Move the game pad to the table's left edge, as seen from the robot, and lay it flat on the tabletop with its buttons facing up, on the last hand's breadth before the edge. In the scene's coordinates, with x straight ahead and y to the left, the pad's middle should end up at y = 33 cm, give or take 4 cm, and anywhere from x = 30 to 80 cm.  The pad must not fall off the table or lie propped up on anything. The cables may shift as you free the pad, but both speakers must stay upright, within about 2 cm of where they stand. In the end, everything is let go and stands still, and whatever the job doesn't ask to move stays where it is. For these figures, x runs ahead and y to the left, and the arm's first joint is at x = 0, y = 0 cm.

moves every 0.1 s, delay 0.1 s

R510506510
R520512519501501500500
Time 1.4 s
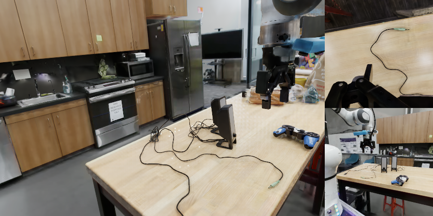C518 R577552385502600494417498445089e641467290

R529517528
R526516524
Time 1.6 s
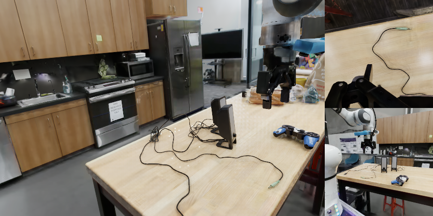C518 R580553388501600494416498446089e640466291

R527518524501500500500
R528518526502500500500
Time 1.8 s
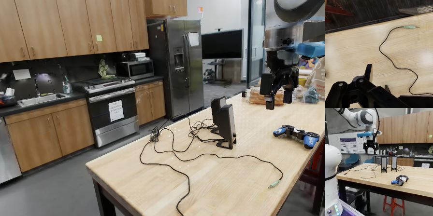C518 R584555391501600494416497447089e639466292

R532520530502501500500
R526516523
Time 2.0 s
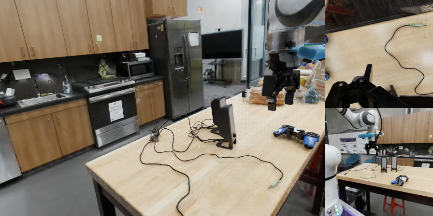C518 R587558395501600494415497447089e639465294

R527517523
R528518525502499499500
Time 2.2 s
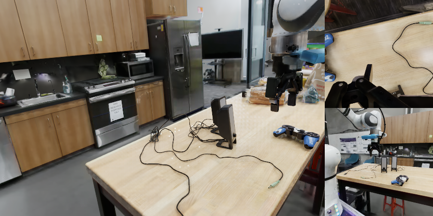C518 R591560399500600494414497448089e638465295

R532520530503500499500
R526516523
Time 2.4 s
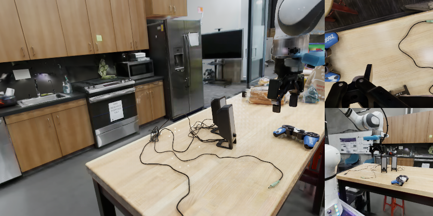C518 R596563403500600495414498449089e637464298

R527517524
R528518525
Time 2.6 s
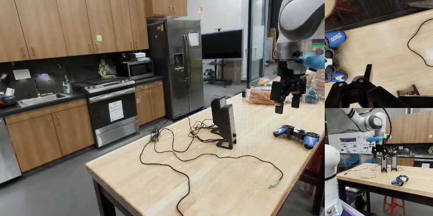C518 R599565406500600496414498450089e636464300

R533519530502500499500
R526514524
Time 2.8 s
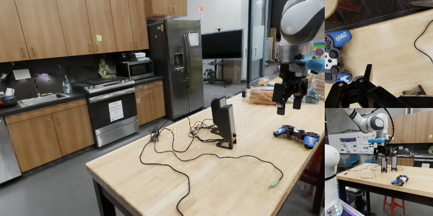C518 R602567409500600496413498450089e635463302

R527514526
R528515529501500499500
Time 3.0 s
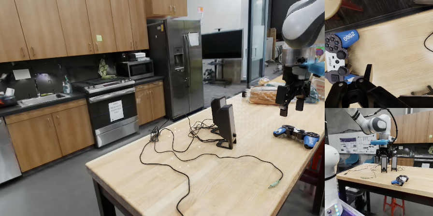C518 R606570412499600497413498451089e634463305

R533517533
R527514527
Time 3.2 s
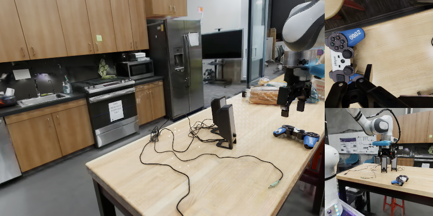C518 R610572415499600497413498452089e634463308

R527515528501500499500
R528516530
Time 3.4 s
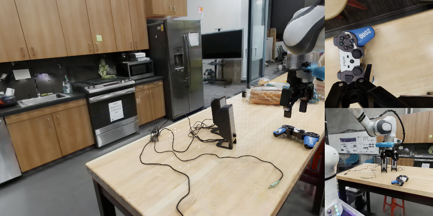C518 R615574420499600497412498452089e632462312

R529516531502500499500
R525514525
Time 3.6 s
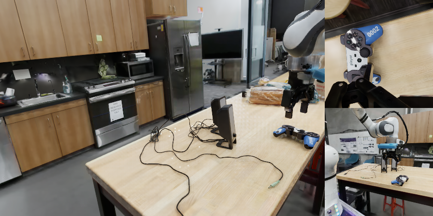C518 R619577424500600498412499453089e631462316

R521513523
R517511521
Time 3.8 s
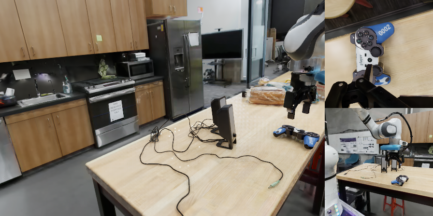C518 R622578426500600499412500453089e631462319

R515509520501500501500
R514508518
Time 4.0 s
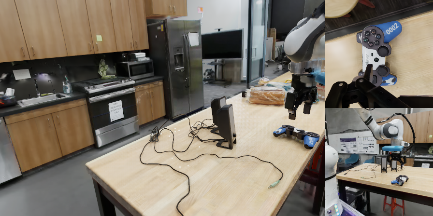C518 R625580429501600499412501453089e630463322

R512507515
R510506513
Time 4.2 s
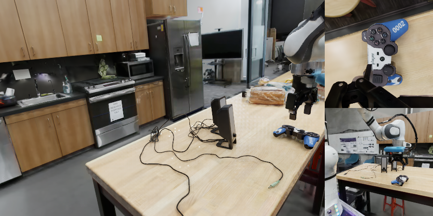C518 R627581430501600499411501454089e629463324

R508505511
R507505511
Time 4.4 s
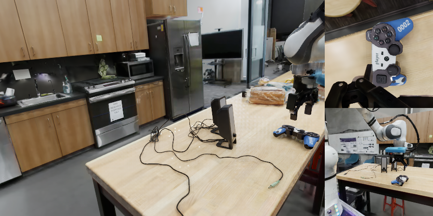C518 R628582432501600499411501454089e629463325

R507505510
R507505510
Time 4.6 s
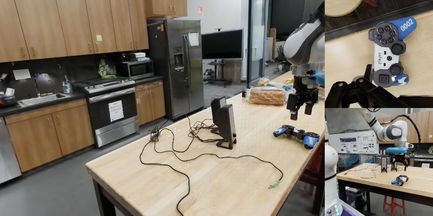C518 R629583433501600499411501454089e629463327

R505504508
R503502506
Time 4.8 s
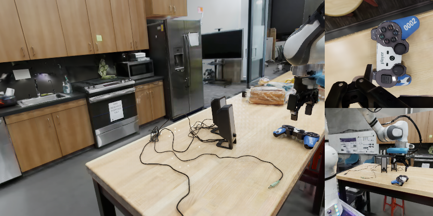C518 R630583434501600499411501454089e628464328

R502501505
R501500504
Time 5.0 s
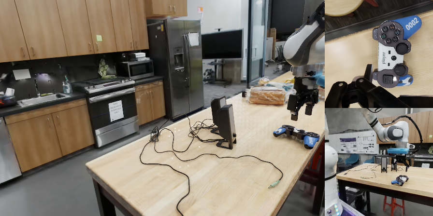C518 R630583434501600499411501454089e628464328

R501500504
R501500503
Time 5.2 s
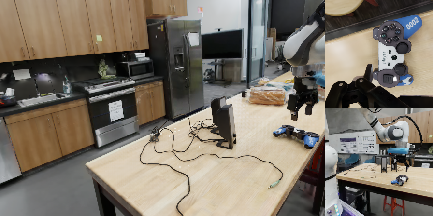C518 R630583434501600499411501454089e628464329

R501501503
R501501502
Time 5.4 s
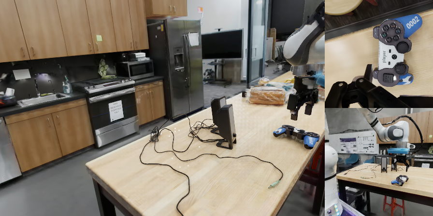C518 R630583435500600500412500453089e628464329

hold
hold
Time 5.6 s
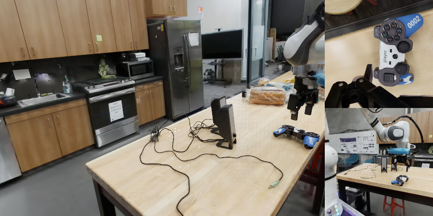C518 R631583435500600500412500453089e628464329

hold
hold
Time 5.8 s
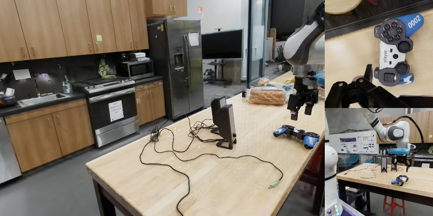C518 R631584435500600500412500453089e628464329

hold
R502514501500502500500
R504526503
R505535503
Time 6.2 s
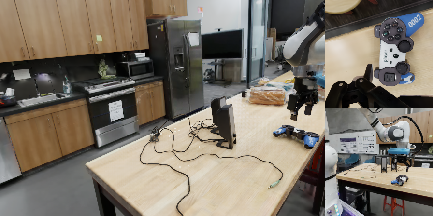C518 R631584436500600500411500454089e628464330

R505530501
R503528499
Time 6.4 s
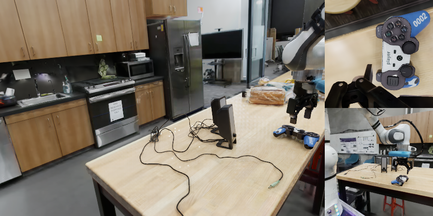C518 R631589437500600500411500455089e627465333

R501523498
R500520497
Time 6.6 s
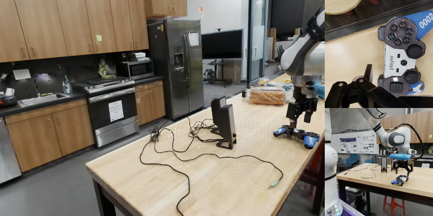C518 R632593437500600500411500455089e625466337

R499517496
R499515496
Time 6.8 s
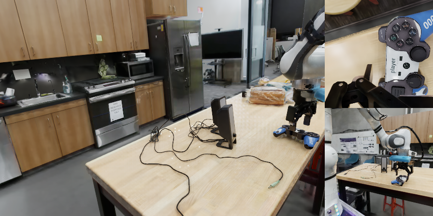C518 R632596437500600500411500455089e625466339

R499513496
R498512496
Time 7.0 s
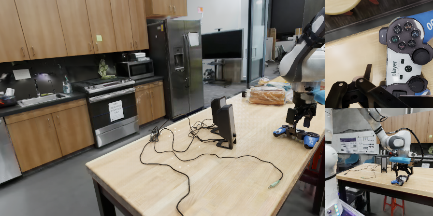C518 R632599437500600500411500455089e624467340

R498511496
R498511495
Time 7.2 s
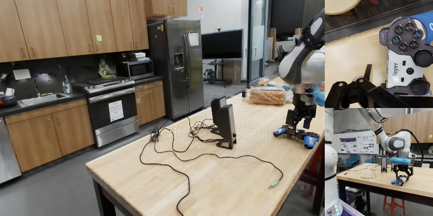C518 R633600437500600500411500455089e624467341

R498509495
R497506495
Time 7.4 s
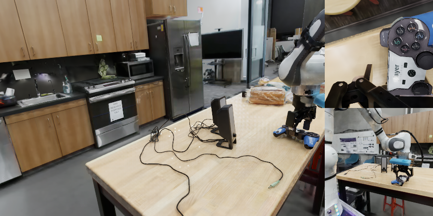C518 R633601437500600500411500455089e623468342

R497504495
R497502495
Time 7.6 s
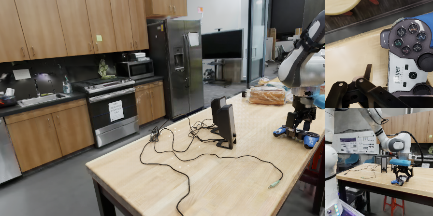C518 R633602437500600500411500455089e623468343

R496501495
R496501495
R497501496
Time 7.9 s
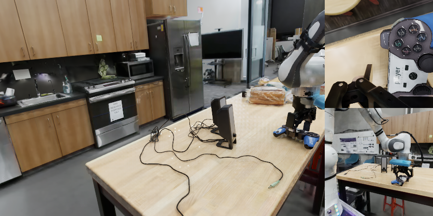C518 R633602437500600500411500455089e623468343

R497500496
R498499497
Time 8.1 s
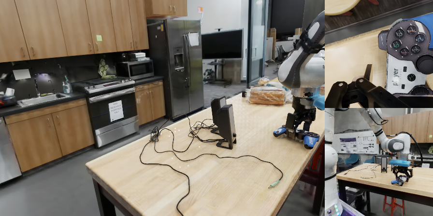C518 R632603437500600499411500455089e623468343

R499498498
R500497499
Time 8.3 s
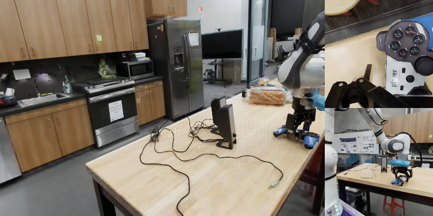C518 R632603436500600499411500454089e623468343

R500497499
R500497499
R500498499
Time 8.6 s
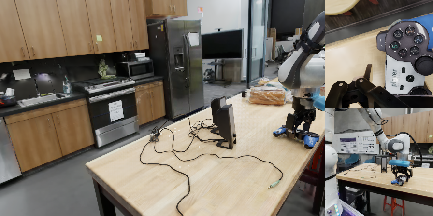C518 R632603437500600500411500455089e623468342

hold
hold
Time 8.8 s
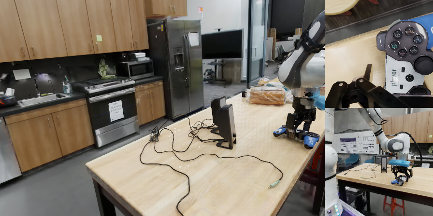C518 R632602436500600500411500455089e623468342

hold
hold
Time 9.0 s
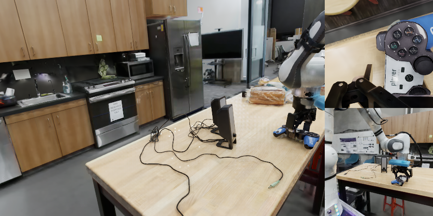C518 R632602436500600500411500455089e623467342

hold
R500500500500501500460
R500500500500501500460
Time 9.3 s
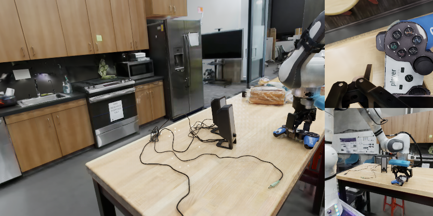C518 R632602436500600500411500455087e623467342

R500500500500501500460
R500500500500501500460
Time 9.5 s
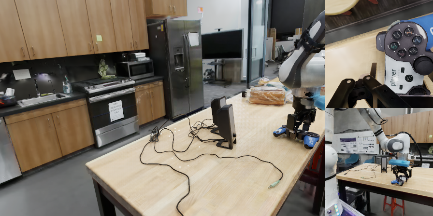C518 R632602436500600500411500455071e623467342

R500500500500501500460
R500500500500500500460
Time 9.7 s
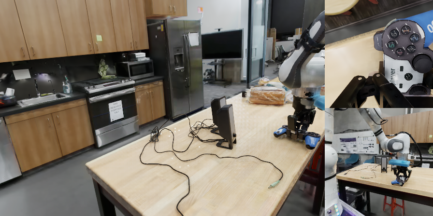C518 R632602436500600500411500455051e623467342

R500500500500500500460
R500500500500500500460
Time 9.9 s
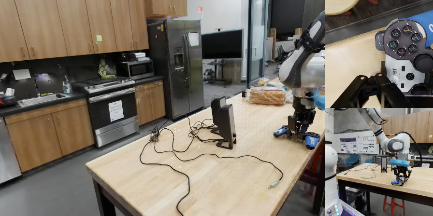C518 R632602436500600500411500455051e623467342

R500500500500500500460
hold
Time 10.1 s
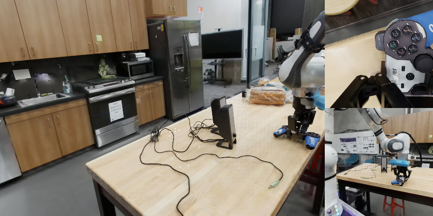C518 R632602436500600500411500455051e624467341

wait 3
R500480500
R500460500
R500461500
R502468500
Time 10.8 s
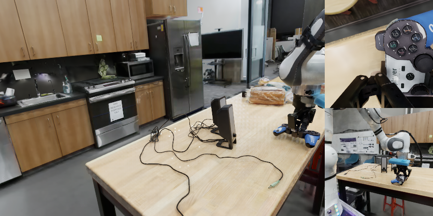C518 R631599436499600500411499455051e624467339

R504480499
R506491499
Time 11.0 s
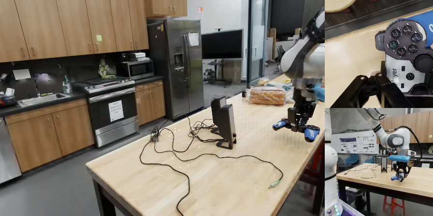C518 R630593437497600501411498455051e626465336

R506496499498501497490
R506497499498501497490
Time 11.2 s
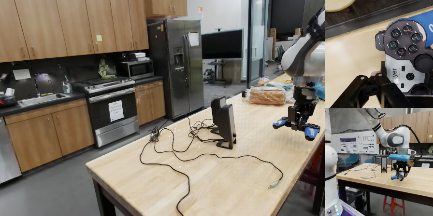C518 R631593436498600501411498455051e626465335

R505497501
R503496502
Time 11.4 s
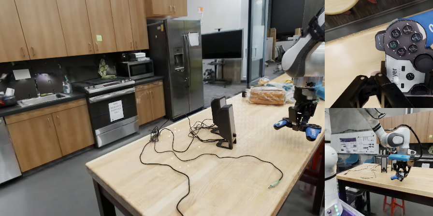C518 R631593436499600500411499455051e626465335

R501497503
R500498502
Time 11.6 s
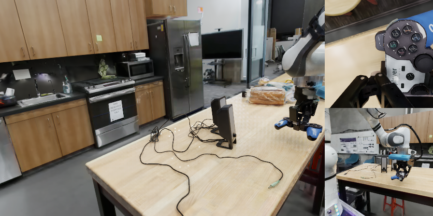C518 R632593436500600500410499456051e626465335

hold
hold
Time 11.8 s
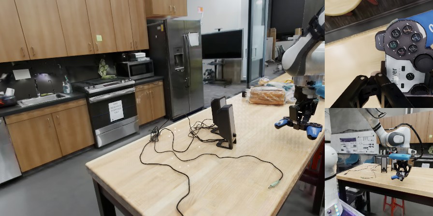C518 R632592436500600500410500456051e626465335

hold
hold
R487500492
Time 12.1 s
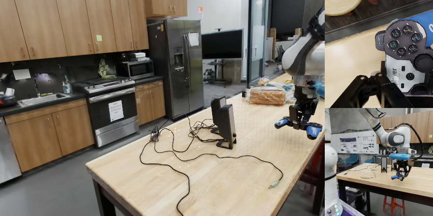C518 R632592436500600500410500456051e626465335

R475499483
R464498475
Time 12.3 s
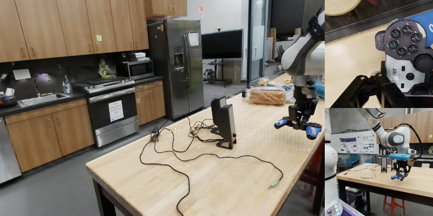C518 R631592436500600499410500456051e626465335

R469498475
R467496472
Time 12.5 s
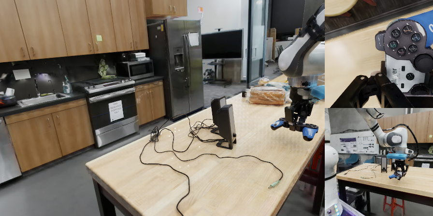C518 R626592434501600499410500456051e626465333

R467496470
R463496467
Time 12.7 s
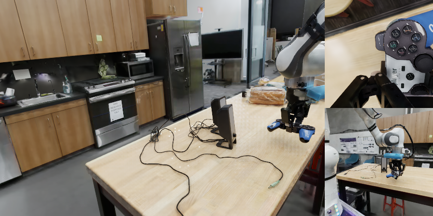C518 R621592430501600498410500456051e626464331

R470496472
R469496472
